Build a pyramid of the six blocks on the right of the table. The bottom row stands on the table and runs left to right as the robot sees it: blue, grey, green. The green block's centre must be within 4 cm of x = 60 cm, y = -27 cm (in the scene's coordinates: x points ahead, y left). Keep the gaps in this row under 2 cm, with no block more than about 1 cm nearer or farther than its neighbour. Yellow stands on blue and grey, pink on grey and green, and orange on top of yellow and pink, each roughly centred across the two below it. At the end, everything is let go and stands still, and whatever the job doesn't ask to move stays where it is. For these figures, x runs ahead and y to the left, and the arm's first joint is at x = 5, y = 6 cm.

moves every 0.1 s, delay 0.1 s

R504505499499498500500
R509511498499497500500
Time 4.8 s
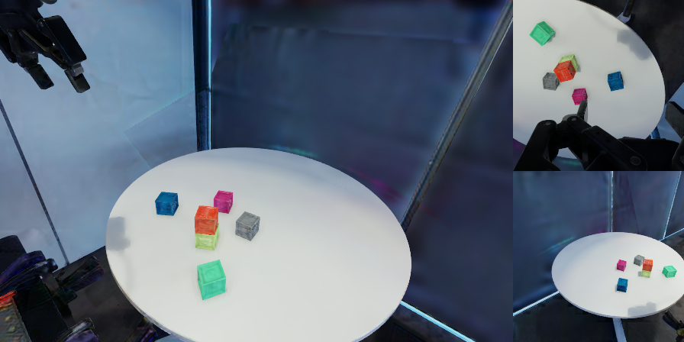C528 R424530355518595524407509535088e365461229

R522526494497492501500
R535539492496489501500
R549555489494485501500
R558565487493482501500
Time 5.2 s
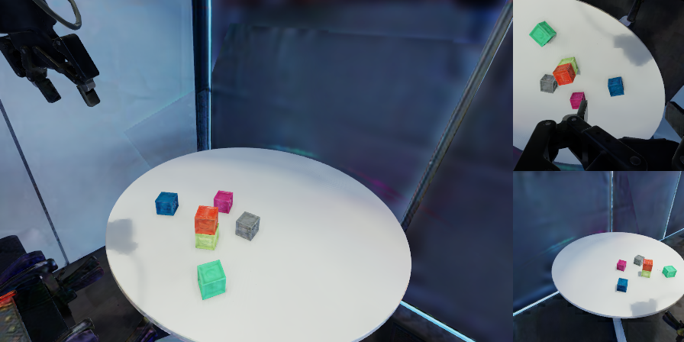C528 R428537353515596523404508528088e368459231

R563571486492480501500
R564573486491479502500
R565573486491479502500
R566574486491479501500
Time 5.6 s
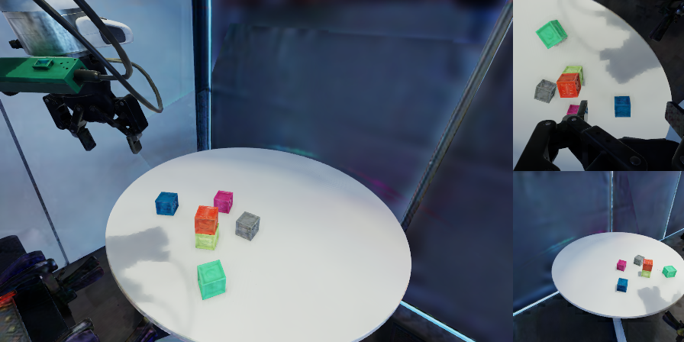C528 R446559348508598519400507506088e380448247

R568574487490479501500
R570574488490479501500
R571574490489479501500
R571575492490479501500
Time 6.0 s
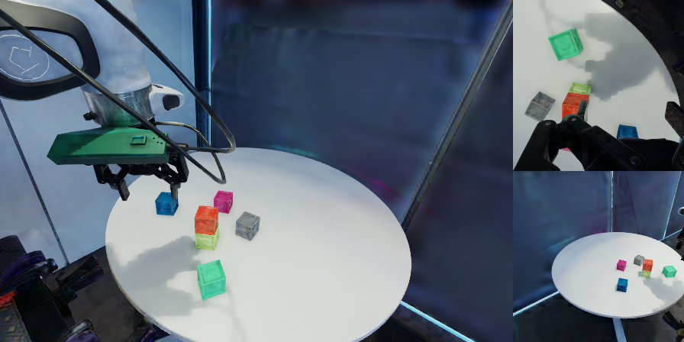C528 R461577343503599514401505488088e395443267

R570573493490479500500
R568571493490480499500
R560562494491482498500
R552553495493485499500
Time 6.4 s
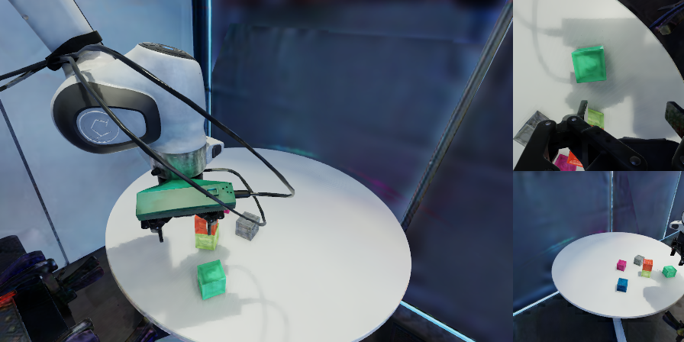C528 R479599339500600505406501467088e412448296

R539539497495489499500
R530526500497492500500
R520513503500495500500
R513505505
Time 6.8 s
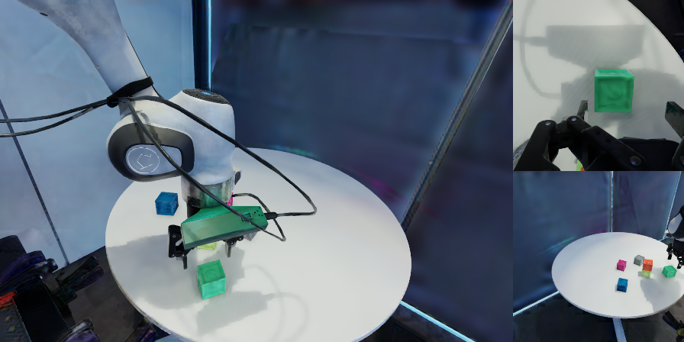C528 R487609337499600499409499458088e420455309

R509500505
R507498504
R505498503
R505498503
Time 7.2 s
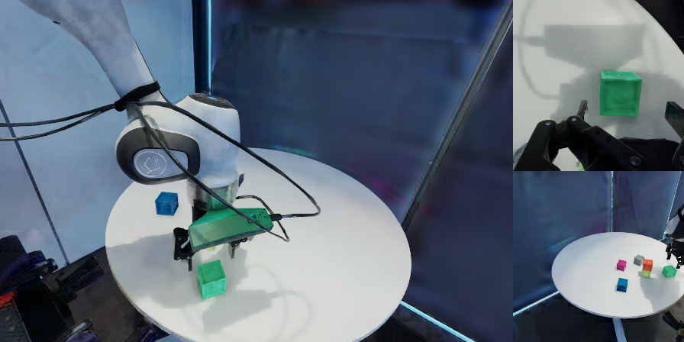C528 R489610338500600499410499457088e422456310

R504499502
R503499502
hold
hold
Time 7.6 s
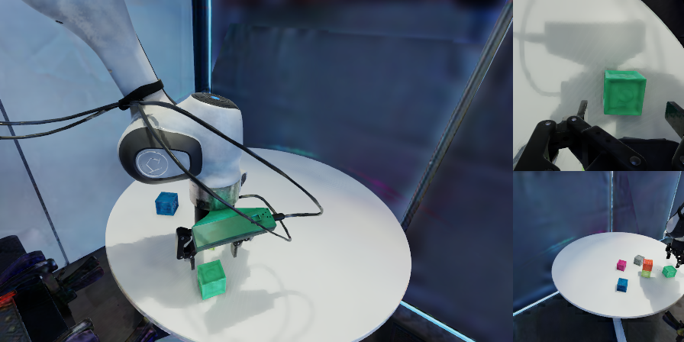C528 R490610338500600500410500457088e422456310

hold
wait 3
R498508500
R498515500
R498525500
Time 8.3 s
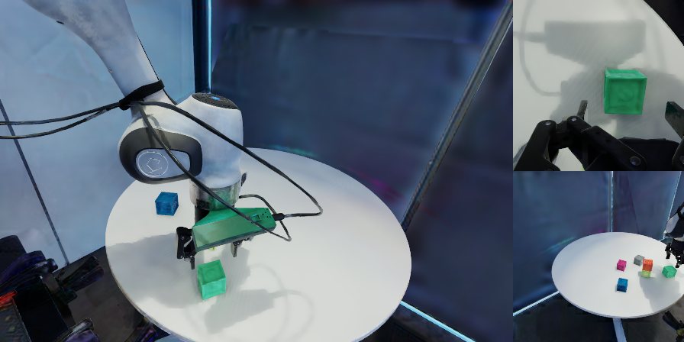C528 R489611339499600501410499457088e423457311

R500532500
R503534499
R504534499
R505527500
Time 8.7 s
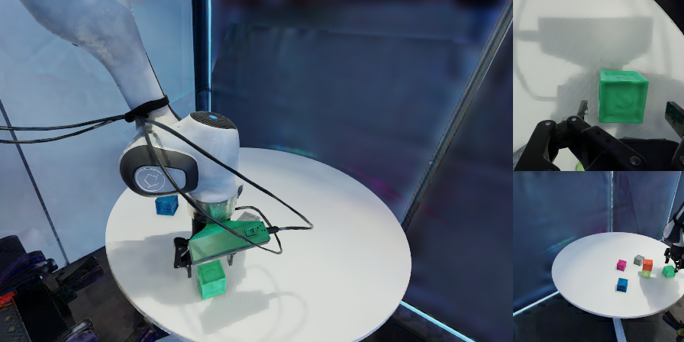C528 R488618338498600501410498457088e427460314

R506520500
R506511501
R506505501
R505501501
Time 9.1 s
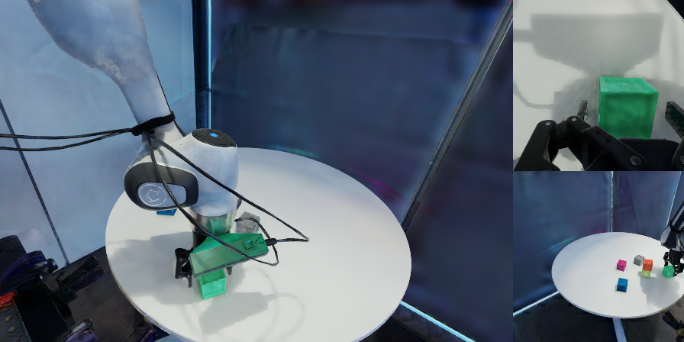C528 R488625338498600500410498457088e431465317

R504500501
R504500500500500498460
R504500500500500498460
R503501500500500498460
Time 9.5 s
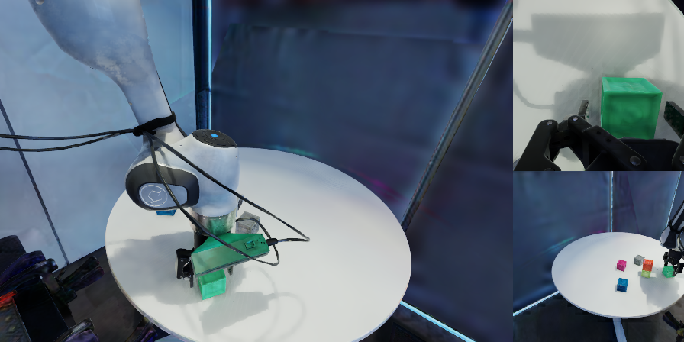C528 R489625339499600500410499457077e431465317

R501501500500500499460
R500501499500500499460
R500500499500500500460
R500493499499500500460
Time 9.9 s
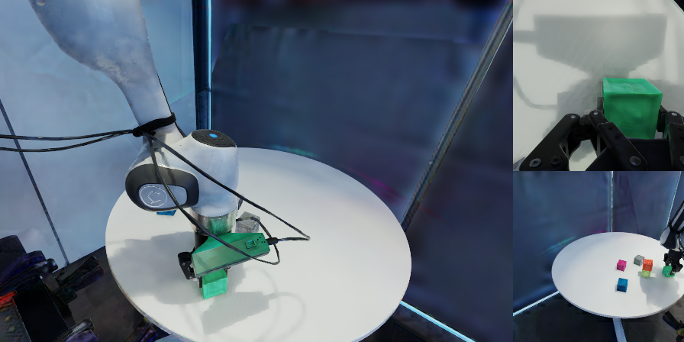C528 R489625339500600500410500457054e431465317

R500486499499500500460
R511473499499497500460
R521460500500494500490
R543459502500488501490
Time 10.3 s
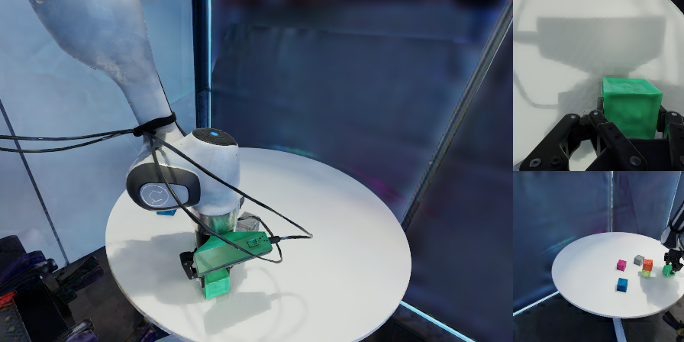C528 R493622338502600500411501455054e431464316

R561463503500483502490
R576474502499478503490
R585485499498476503490
R586496498498476502490
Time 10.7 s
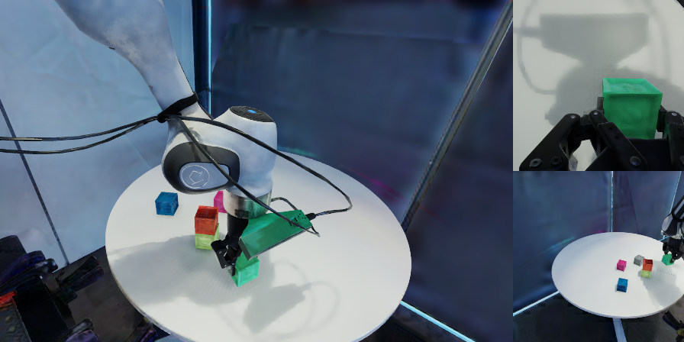C528 R509613340502600502419503441054e433464313

R582505500497477502490
R569510503497480503490
R558511505497483503490
R542509506497487503490
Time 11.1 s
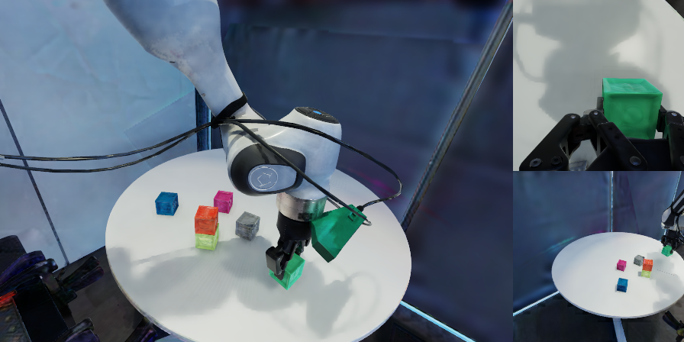C528 R534612339502600502435503424054e445473311

R530506505497491502490
R517502503497494502490
R508500502497496503490
R502498501497497503490
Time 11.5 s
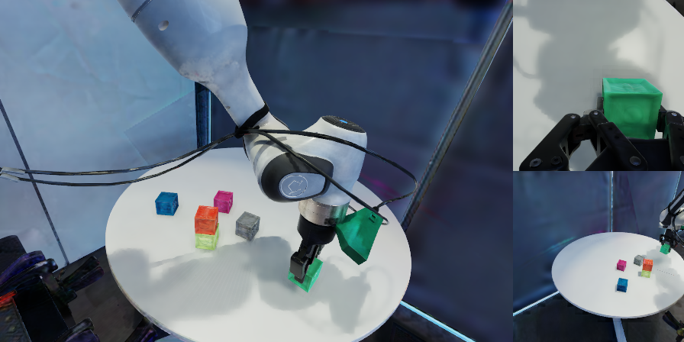C528 R542614340502600502440503420054e450479311

R500497500498498503490
R499496499498498502490
R498497498498499502490
R498497498498499502490
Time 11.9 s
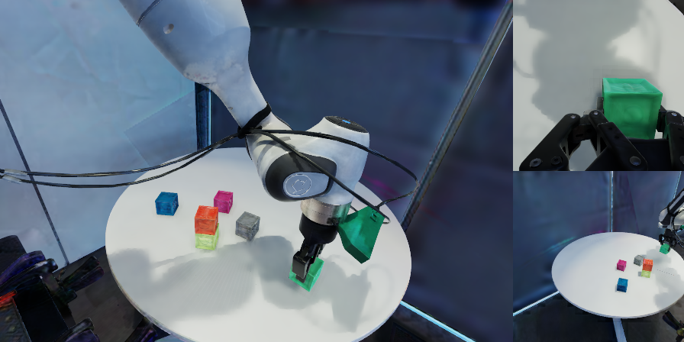C528 R542614341501600501441502419054e450479312

R499498499
hold
hold
hold
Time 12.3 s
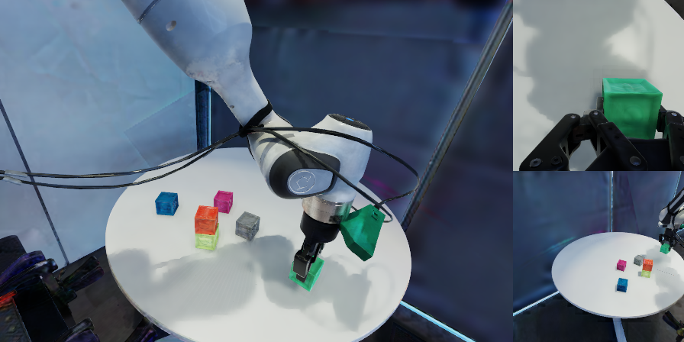C528 R542613340500600500442500419054e450479311

hold
hold
R499506500
R499512500
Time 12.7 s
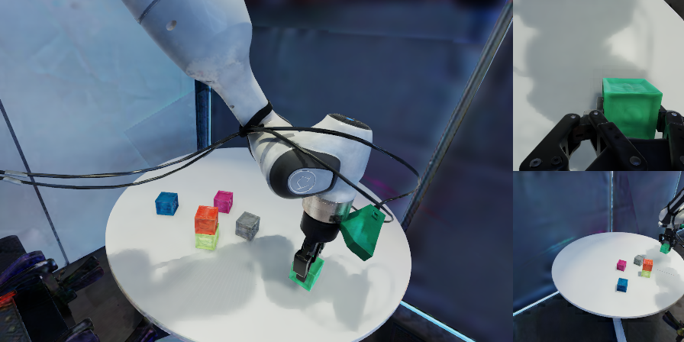C528 R542614340500600500441500419054e451480312

R500519500
R501525500
R504526501
R506526502
